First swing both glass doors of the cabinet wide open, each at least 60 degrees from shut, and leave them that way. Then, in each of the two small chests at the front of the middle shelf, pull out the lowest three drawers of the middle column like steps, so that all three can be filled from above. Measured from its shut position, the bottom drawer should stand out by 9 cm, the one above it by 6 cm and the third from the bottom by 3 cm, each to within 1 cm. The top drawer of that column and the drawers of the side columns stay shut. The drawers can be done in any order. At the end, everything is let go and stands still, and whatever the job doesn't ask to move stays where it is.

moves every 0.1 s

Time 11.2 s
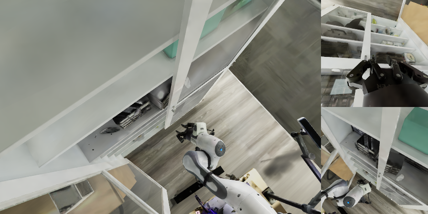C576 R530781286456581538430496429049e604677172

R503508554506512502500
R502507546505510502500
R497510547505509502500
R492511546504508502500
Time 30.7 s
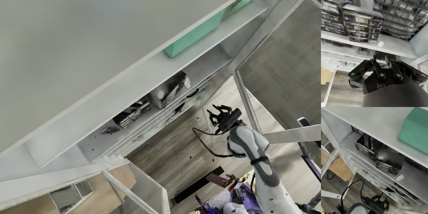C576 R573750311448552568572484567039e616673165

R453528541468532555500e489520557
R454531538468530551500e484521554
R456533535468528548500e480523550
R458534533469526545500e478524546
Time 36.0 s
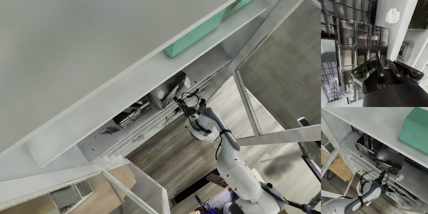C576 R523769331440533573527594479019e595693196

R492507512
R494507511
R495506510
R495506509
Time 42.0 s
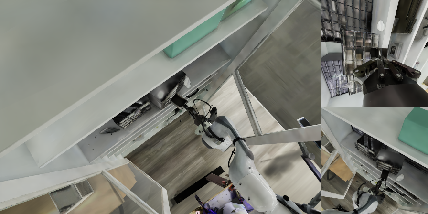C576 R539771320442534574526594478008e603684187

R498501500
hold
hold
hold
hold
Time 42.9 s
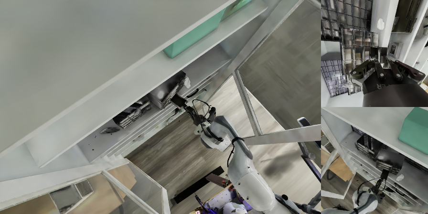C576 R537772320442534574527594478028e602684187

R503498501
R504497501
R504497501
R504497501
R503497501
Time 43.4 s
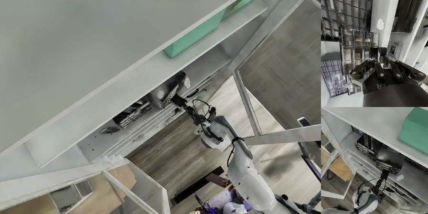C576 R538772320442534574527594478030e602684187

R503497501
R501497500
R500497499
R508498492
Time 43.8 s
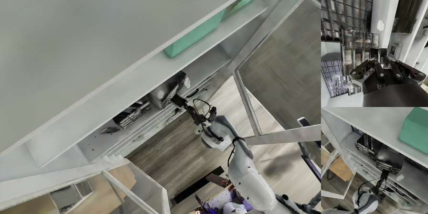C576 R538771320442534574526594478030e603684187

R515498486
R518490483
R518482481
R511469484500499500490
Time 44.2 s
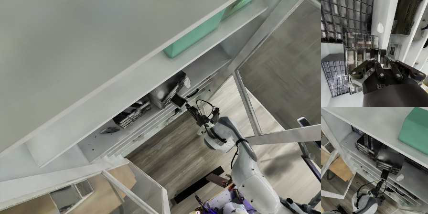C576 R542768319443533575526594479028e605682184

R505461487500499500490
R494469496498499500493
R484482504
R473497514497500499500
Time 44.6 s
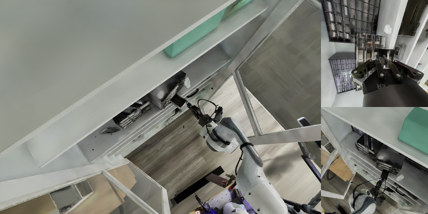C576 R541757318441531575526595481019e606680181

R465508524497500499500
R467515526496501499500
R467518529496501499500
R470517528496502499500
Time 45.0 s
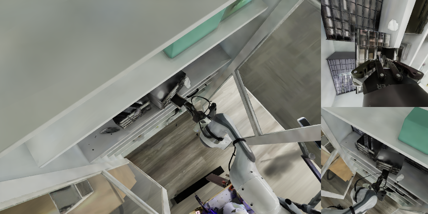C576 R533757324441531574526595481019e602683186

R472514527496502499500
R479511521497502499500
R482509518497501499500
R484509515497501499500
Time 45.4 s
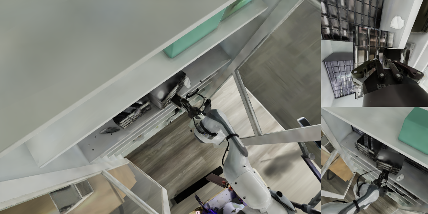C576 R527758329441531574526595481019e599688191

R486509513497501499500
R486509512497501499500
R489509509497501499500
R489510508497501499500
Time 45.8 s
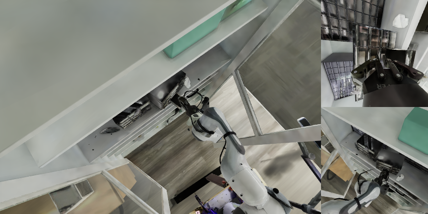C576 R525758331441531574525595481019e597690193

R489510508497501499500
R488510508496501498500
R489509508496501498500
R490509507497501499500
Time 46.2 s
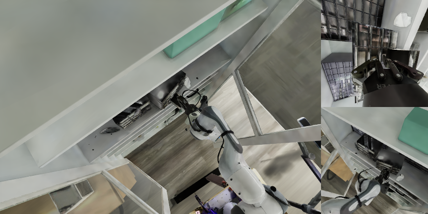C576 R523758333441531574526595481019e596691194

R493509505497502499500
R495510504497502499500
R496510503497502499500
R496509502497501499500
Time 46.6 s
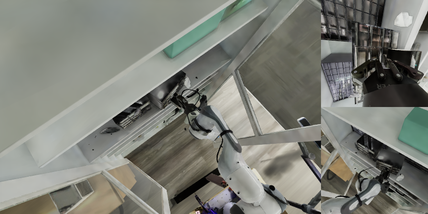C576 R522758334441531574526595480019e595692195

R496509502497501499500
R496508501
R497506501
R498503501
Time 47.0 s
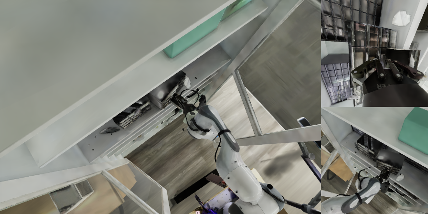C576 R522760334442534574526594478019e594693196

hold
R498499501
R498499500
R498499500501500501480
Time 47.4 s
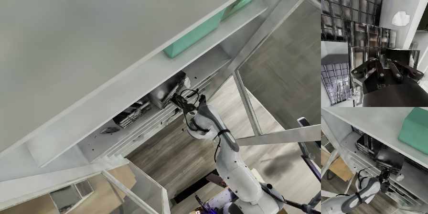C576 R522761334442534574527594478018e594693196

R498499500501500501480
R498499500500500501483
R500502499500500500491
R500502499500500500492
R500502499500500500492
R500502499
R500502499
R500502499
R500502499
R509502492
R516501486
R522501481
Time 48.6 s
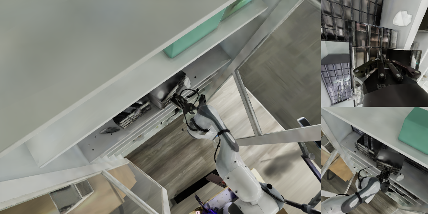C576 R521760334442534574527594478008e594693196

R527501478
R529501476
R529501476
R527501477
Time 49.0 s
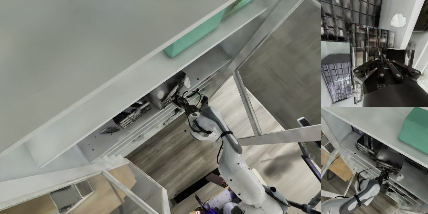C576 R525760331442534574526594477008e596691193

R526500478
R524500479
R524500480
R523500480
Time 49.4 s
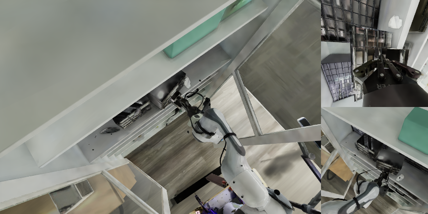C576 R528760329442534574526594477008e598688191

R521500482
R518500484
R516500486
R515500487
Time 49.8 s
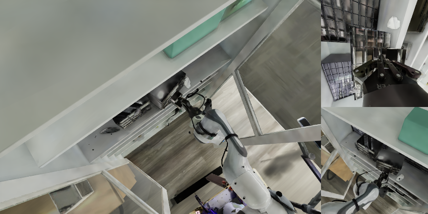C576 R529760328442535574527594477008e599687190

R514500488
R514500488
R513500489
R511500491
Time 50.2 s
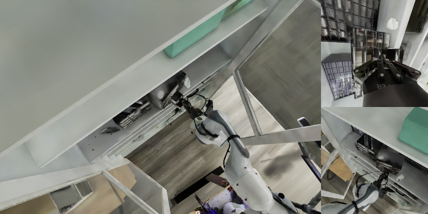C576 R531760326442534574526594478008e600686189

R507500493
R504500496
hold
R498500501
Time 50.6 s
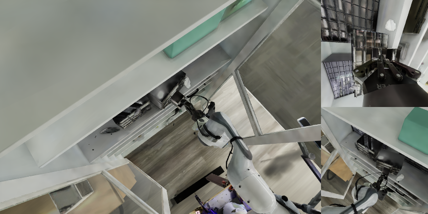C576 R533760324442534574526594478008e601685187

R497500502
R497500502
R497500502
R497500502
R497500502
R497500502
R497500502
R497500502
R497500502
R497500502
R497500502
R497500502
R497500502
R498500501
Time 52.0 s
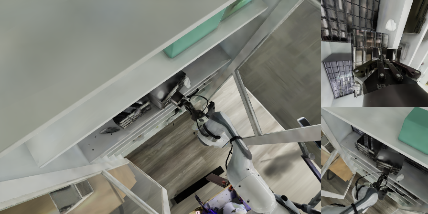C576 R533760325442534574526594478008e601685187

hold
hold
hold
hold
R500500500500500500522
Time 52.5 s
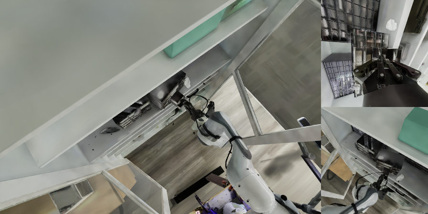C576 R533760325442533574526594478008e601685188

R500500500500500500522
R500500499500500500521
R502504498499500500512
R504507498
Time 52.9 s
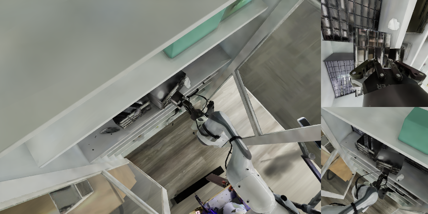C576 R531758325441532574526594480030e601685188

R505508498
R505508498
R505507498
R504505499
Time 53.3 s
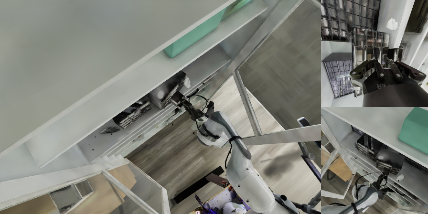C576 R532760325442533574526594479030e601685188

R503502500
hold
hold
R507498492
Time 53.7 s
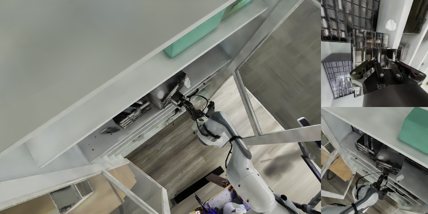C576 R533760325442534574527594478030e601685187

R515498485
R517489483
R517477482
R510462486501499501490
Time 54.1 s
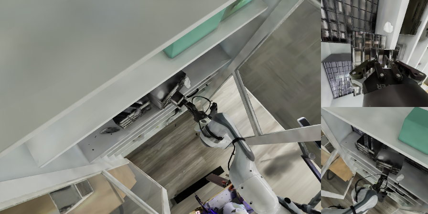C576 R537759323443535574528594478028e603683185

R504452489500499502490
R492461498500500502492
R483474506
R475489516
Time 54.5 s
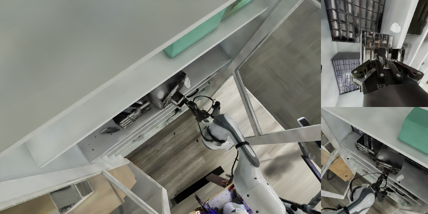C576 R536748322441533574526594480019e605680181

R472500523
R472506527
R475509525
R478507523
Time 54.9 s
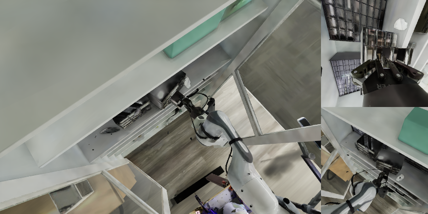C576 R529749327440533573526594479019e601684186

R481503520
R483500518
R485498516
R489498512
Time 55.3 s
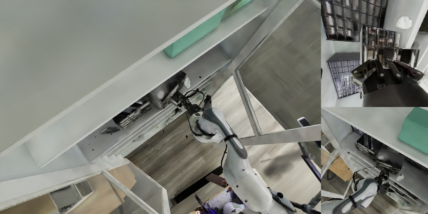C576 R525749330441533574526594479019e599687190

R489499511
R489500511
R488500511
R488500510
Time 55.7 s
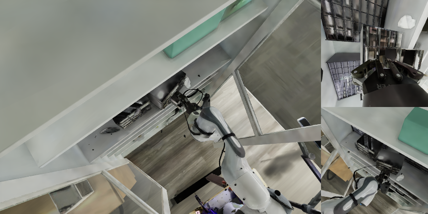C576 R523749332441533574526594479019e597689192

R490500509
R493500507
R494500506
R495500504
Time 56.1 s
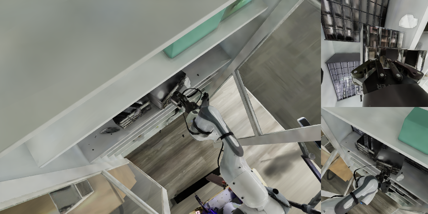C576 R522749333441533574526594479019e597690193

R495500504
R496500503
R497500502
R499500502
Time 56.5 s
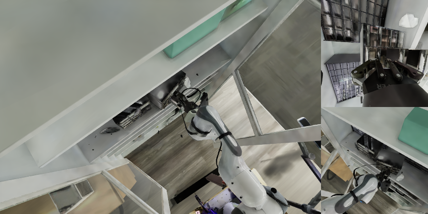C576 R522749334442533574526594478019e596691193

hold
hold
hold
R499500501500499500480
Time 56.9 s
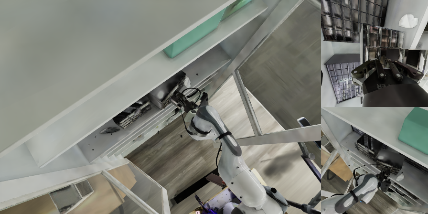C576 R522749334442534574526594478019e596691193

R499500501500499500480
R499500500500500500483
R500503499500500500492
R500502499500500500492
R500502499500500500492
R500502499
R500502499
R500502499
R500502499
R504502495
R507502492
R510502490
R512501488
R514501486
R517501484
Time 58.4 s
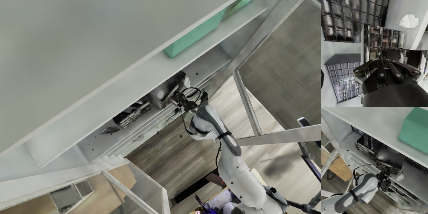C576 R522749334442533574526594478008e596691193

R517501484
R518501483
R518501483
R517501484
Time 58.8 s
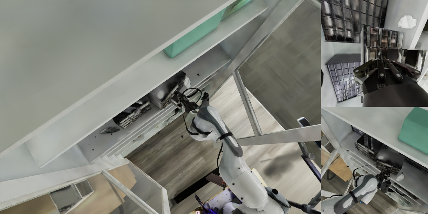C576 R523749333442534574526594478008e596690192

R515501485
R514501486
R513501487
R512501488
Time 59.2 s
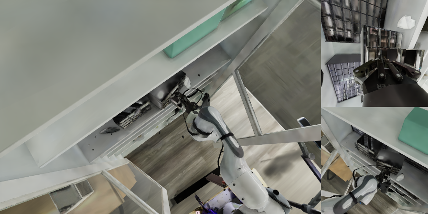C576 R524749332442534574526594477008e597689192

R512501488
R511501489
R509501490
R506501493
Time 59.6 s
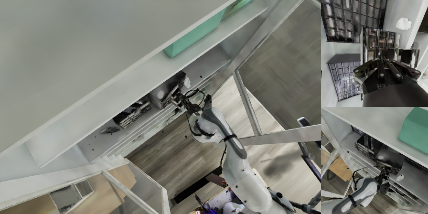C576 R526749330442533575526594478008e598687190

R502501496
hold
R497501500
R496501501
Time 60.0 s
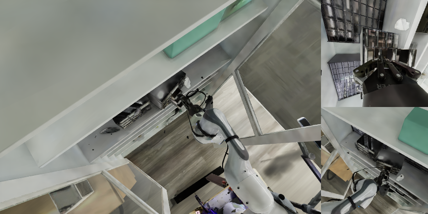C576 R527749329442533574526594478008e599686189

R496501501
R496501501
R496501501
R496501501
R496501501
R496501501
R496501501
R496501501
R496501501
R496501501
R496501501
R496501501
R497501501
R498501500
hold
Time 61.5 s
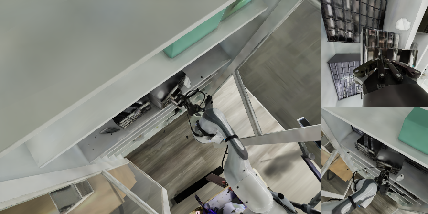C576 R527749330442533574526594478008e599687189

hold
hold
hold
R499501499500500500522
R499501499500500500522
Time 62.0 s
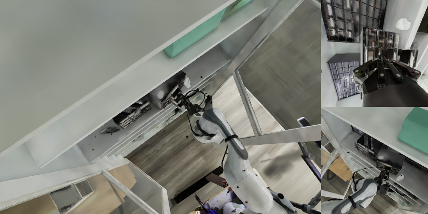C576 R526749329442533574526594479013e599687189

R500501499500500500521
R506501502499501499512
R512501505
R513501505
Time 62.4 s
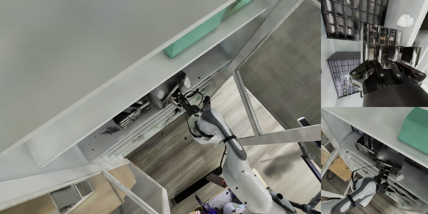C576 R524749328441533573527594479029e598687189

R511501504
R507501502
R503501500
hold
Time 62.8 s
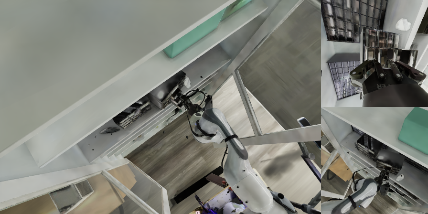C576 R527749330442534574527594479029e599687189

R498501498
R498500498
R507500492
R516499486
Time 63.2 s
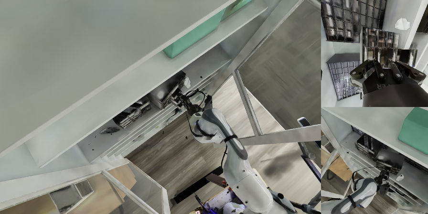C576 R527749329442534574527594478029e599686189

R516494477500499501500
R513487469500498502500
R495486464500496503500
R479489461499494504500
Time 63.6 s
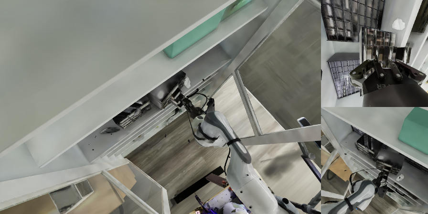C576 R530749325443536574528593476029e601684186

R468494462499494505500
R462500463498494505500
R461502466498494505500
R463502469499494504500
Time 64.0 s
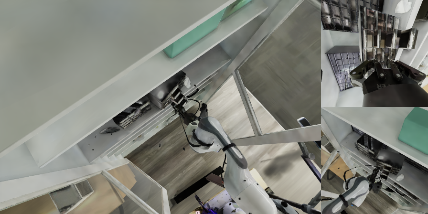C576 R517749314437536569526593475029e600682182

R463503471499495504490
R463505473499495505490
R463507475500495504493
R462512477500495504500
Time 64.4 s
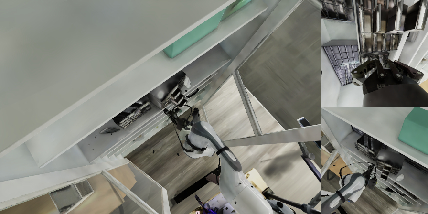C576 R505751306432536564524593473019e598683181

R461514480500494503500
R461515482501495503500
R460516485501495503500
R458517487501495504500
